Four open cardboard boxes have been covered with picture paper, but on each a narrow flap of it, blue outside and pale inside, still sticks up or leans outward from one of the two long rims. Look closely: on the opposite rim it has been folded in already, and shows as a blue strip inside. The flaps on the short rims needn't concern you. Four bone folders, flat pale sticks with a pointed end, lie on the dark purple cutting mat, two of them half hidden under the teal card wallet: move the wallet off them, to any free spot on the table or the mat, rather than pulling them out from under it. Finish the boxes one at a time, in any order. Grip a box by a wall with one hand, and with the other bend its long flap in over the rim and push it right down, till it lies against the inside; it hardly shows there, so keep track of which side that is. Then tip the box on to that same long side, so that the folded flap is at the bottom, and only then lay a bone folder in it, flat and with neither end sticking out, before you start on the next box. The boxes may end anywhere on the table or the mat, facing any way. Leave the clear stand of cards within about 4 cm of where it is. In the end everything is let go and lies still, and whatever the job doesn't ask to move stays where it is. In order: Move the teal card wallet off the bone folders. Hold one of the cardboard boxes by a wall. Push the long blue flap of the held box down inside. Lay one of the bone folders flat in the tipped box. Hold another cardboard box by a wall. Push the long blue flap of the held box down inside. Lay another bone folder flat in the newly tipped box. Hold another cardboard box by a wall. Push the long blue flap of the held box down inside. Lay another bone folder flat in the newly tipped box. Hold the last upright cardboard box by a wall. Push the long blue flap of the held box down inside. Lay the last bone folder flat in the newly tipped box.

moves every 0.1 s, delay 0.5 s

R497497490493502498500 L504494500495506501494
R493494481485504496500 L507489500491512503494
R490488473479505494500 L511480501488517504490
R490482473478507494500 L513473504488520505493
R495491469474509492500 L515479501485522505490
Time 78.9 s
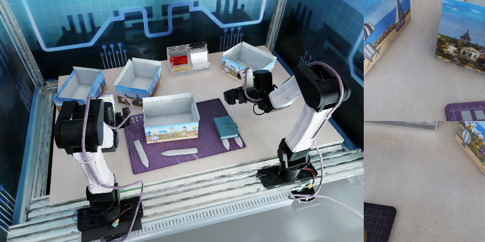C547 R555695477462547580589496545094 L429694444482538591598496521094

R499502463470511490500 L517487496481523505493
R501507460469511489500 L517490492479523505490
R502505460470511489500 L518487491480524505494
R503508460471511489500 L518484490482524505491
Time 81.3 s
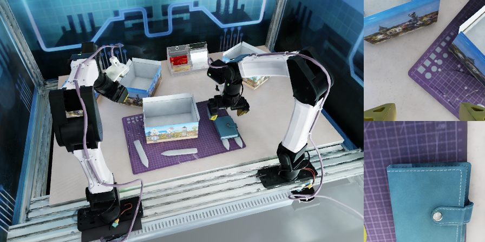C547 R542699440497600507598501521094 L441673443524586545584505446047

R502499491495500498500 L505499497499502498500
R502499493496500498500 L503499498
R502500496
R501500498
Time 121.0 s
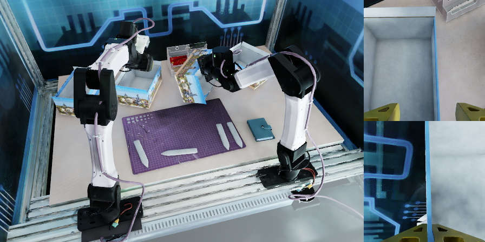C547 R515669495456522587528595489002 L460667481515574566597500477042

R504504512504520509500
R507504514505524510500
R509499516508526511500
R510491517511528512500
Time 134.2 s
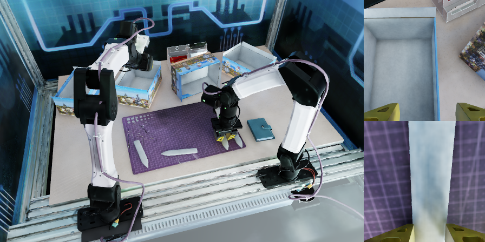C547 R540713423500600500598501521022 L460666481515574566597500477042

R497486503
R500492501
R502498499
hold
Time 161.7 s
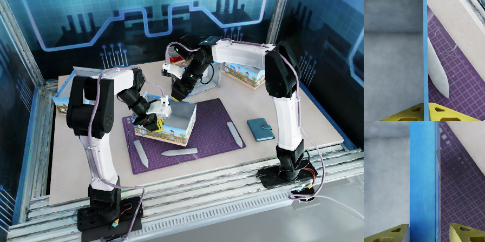C547 R491679447450587498524516596029 L481689414558580484473500404002

R499499506503501501500
R499499505
R499500504 L500499498
R500502502 L500499498
R501503500 L500499498
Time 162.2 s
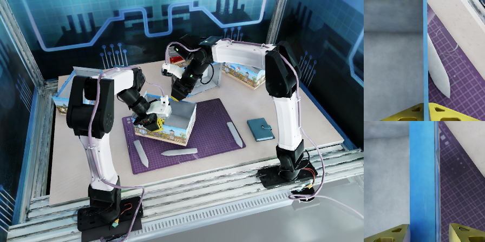C547 R491679447450587499525516596028 L481689415558580484473500404002

R502504499 L500499498
R502504499 L500499498
R502504499 L500499498
R501504499 L500499498
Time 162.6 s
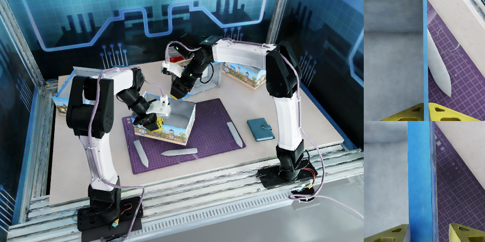C547 R491677449448586502525513596028 L481689415558580485474501403002

R501504499 L500499498
R501503499
R501503499
R501503499
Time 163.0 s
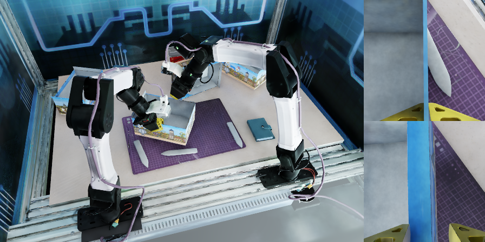C547 R490677449448586502525513596028 L481689415558580485474500403002

R501503499
R501503499
R501503499
R501503499
R502504501
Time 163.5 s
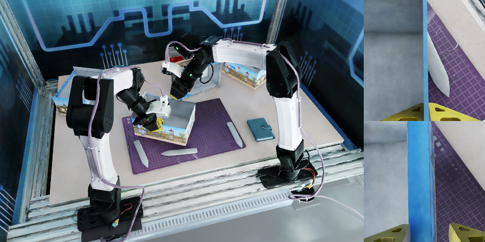C547 R490677448448586502525513596028 L480689414558580484474500403002

R502504503
R502504503
R502504503
R502504503
R502504502
R502508503
R502511502
R502516502
R502520503
R502521503 L501499502
R503521504 L502499503
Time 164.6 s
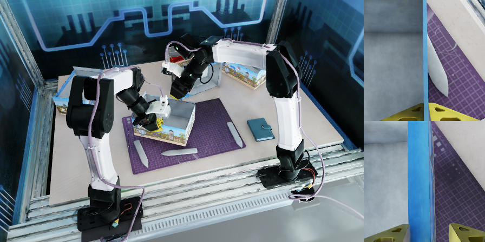C547 R490677448448586502525513596028 L480689414558580484473500404002

R504521504 L503498503
R504521502499501498494 L503498503
R503521501500502497494 L503498503
R504521501501502497492 L503498503
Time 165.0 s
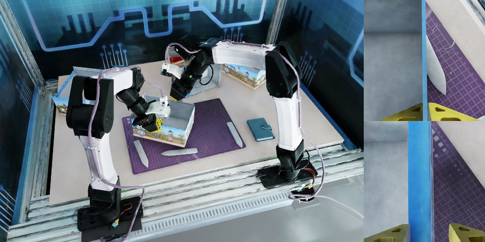C547 R490679448447585501524514596028 L480690414556581483473498404002

R505519504502503496494 L503498502
R504514506502503496488
R505512505501503496494
R505512505501503496494 L502499499
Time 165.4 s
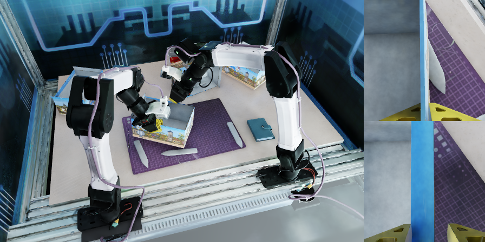C547 R489682447446584499523516596025 L480690414556581483473499404003

R505512505501503496494
R505512505501503496504
R505512505501503496509
R505512505501503496500
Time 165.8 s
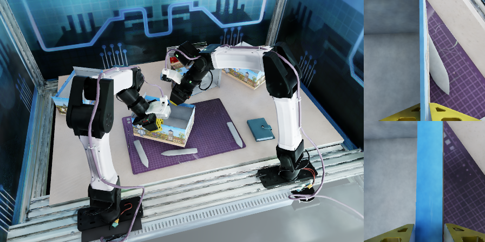C547 R489684446446584499522516596021 L480690415557581484473500404003

R505512505501503496500
R505512505501503496500
R505512505501503496500
R505512505501503496500
R505512505501503496500
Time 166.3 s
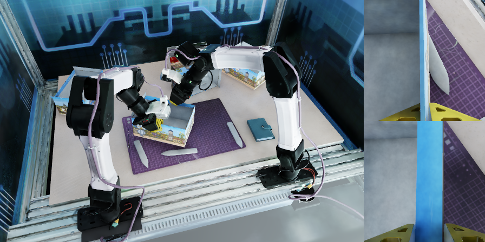C547 R489684446446584499522516596021 L480690415557581484473500404003

R505511505501503496500
R505511505501503496500
R505511505501503496500
R505511505501503496500
R505511505501503496500
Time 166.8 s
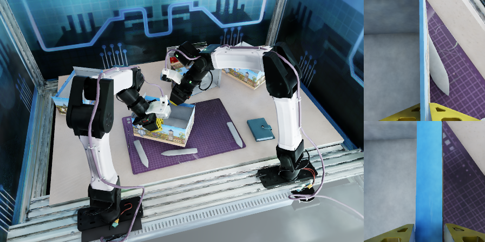C547 R489684446446584499522515596021 L480689415557581484473500404003

R505511505501503496500
R505511505501503496500
R505512505501503496500
R505511505501503496500
R505511505501503496500
R505511505501503496500
R505512505501503496520
R505511505501503496520
R503509503500502497511 L497502500
L490506502499497507500
R496494495498499503500 L488509502498496508500
R496493494498499504500 L488509502498496508500
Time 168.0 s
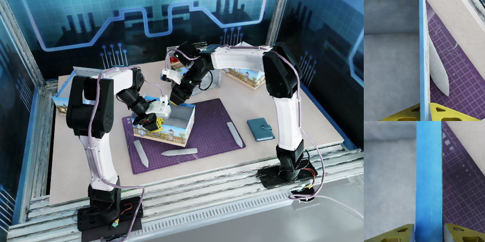C547 R489684447446584500523515596026 L481689415558580484473500404003

R496480494498499503500 L488509502498496508500
R497468494498499503500 L490508501499497508500
R497455494498499503500 L492507501499498506500
R497446494498499503500 L494505501499499504500
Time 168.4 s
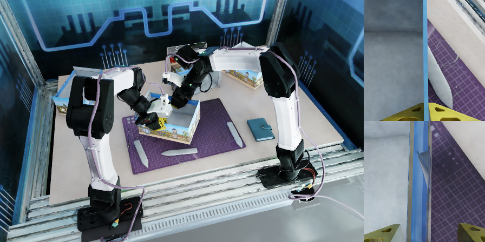C547 R492689449452587504527510596041 L484687414563576483470504405002

R500458491497498502500 L497503500
R504474488496498500500 L498502500
R506487486495498499500
R504488488495498500500
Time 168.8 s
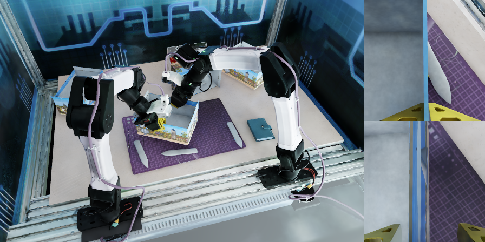C547 R491686450451587505527510596041 L482688414560579484471502404002

R502486490497498501500
R501486491497498502500
R502489496498498502494
R503492501499499502494
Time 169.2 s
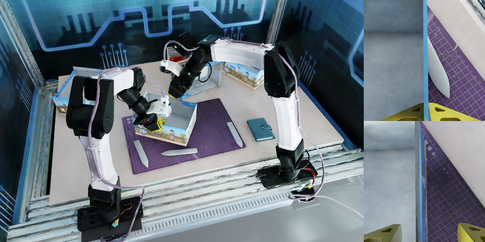C547 R490677451450586506527509596041 L481689414557580484472501404002

R504494504500499502489
R503494505501500502492
R502494503
R500497500
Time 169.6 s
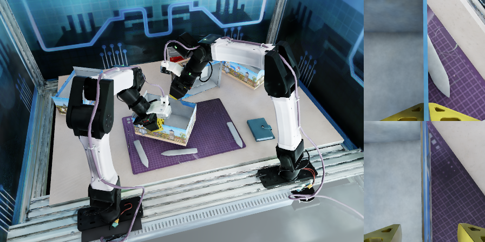C547 R491677449451587503526512596040 L481689414557580484472501404002

R500500500
R500503500
R500506500
R500508500
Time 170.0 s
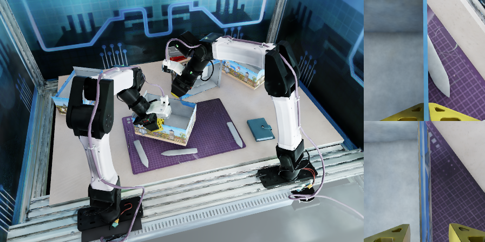C547 R492677450451587502527514595028 L481689414557580484472501404002

R499505501502498502500
R498501502502498503500
R497499503503498503500
R498500503503499503500
R498500503503499503500
R498500503503499502500
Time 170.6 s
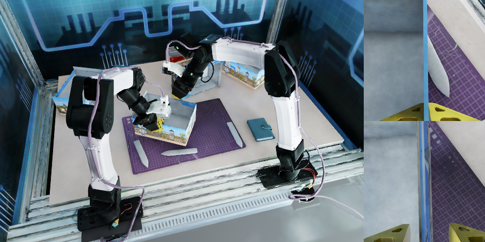C547 R492679449452587501527514595028 L481689414557580484472501404002

R499498502502499502500
R499496502502499502500
R500497501
hold
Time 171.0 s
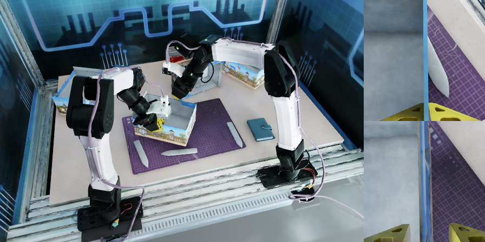C547 R492679449451587501527515595028 L481689414557580484472500404002

hold
hold
hold
hold
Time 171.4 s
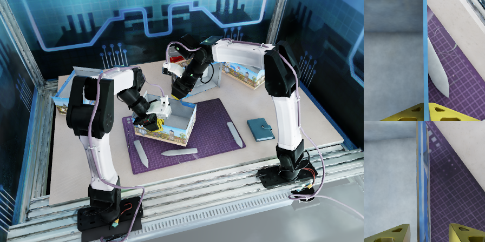C547 R492679450450586502526513596028 L481689414557580484472500404002

hold
R506489505
R511477510
R515464515
R516456516
R525472515499501499500 L503497501498494500500
R534494514498503497500 L505495502496489500500
R540508514497504495500 L507493502495485501500
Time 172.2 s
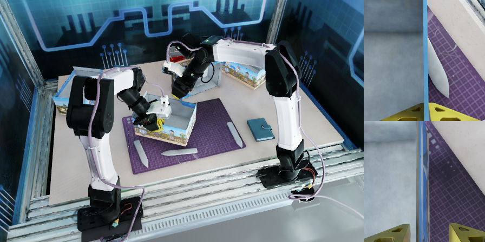C547 R492678451449586502526513596028 L481689414557580484472500404002

R542507516498505497500 L509492503494483501500
R540503517500505499500 L510490505495481501500
R537501517501505500500 L510488506497481500500
R534499519502505500506 L511486507498481499500
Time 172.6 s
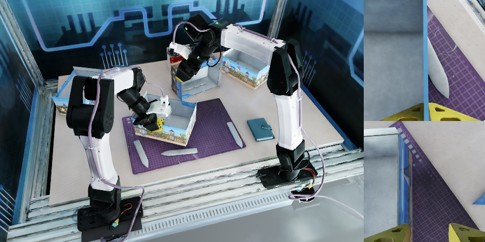C547 R497664459445583507528510596028 L481689414558580484473499404002

R532499522503504501506 L512485508498481499500
R531499523503504502500 L511485509498481499500
R532500523504505502500 L511486511498481499500
R532499524504505502500 L509486512498481498500
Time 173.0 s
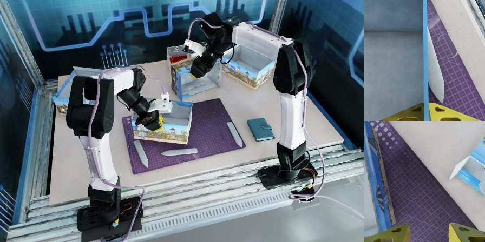C547 R511667466448585511536510593028 L482689415559580485489489401002

R530498523504504502500 L509486513499481498500
R531497525504504503500 L509485514499481497500
R531497525504504502500 L508484515499481497500
R530498524504504502500 L508484516499482497500
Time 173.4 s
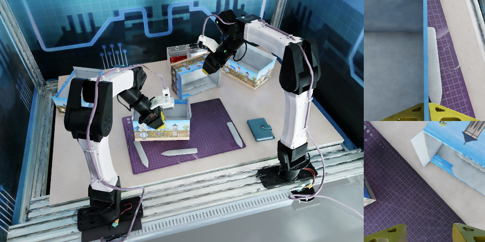C547 R523667474448584516543509590033 L484686416560579490507482402002

R530499525504504502506 L507483518500482496500
R530500527504505502506 L506482520500481496500
R530501527504505502500 L505481522501481496500
R530501529504505502500 L504479524502481495500
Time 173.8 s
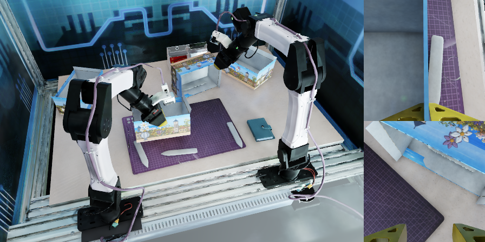C547 R535666482449583523549506587033 L485685418562578494524474406002

R530502531503504503500 L503478526503481495500
R529503532503504503500 L502476527504481494500
R530505535503505502505 L500475530504480494500
R530506534503505502505 L499474531504480494500
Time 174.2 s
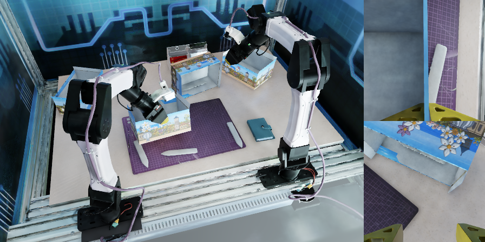C547 R547665489449581530556503583039 L486684420563577497539466414002

R529505534503504502500 L499474532505480494500
R530504535503505503500 L498473533505480494500
R531504535503505503500 L497472535506480493500
R530505534502505503500 L497471535507480493500
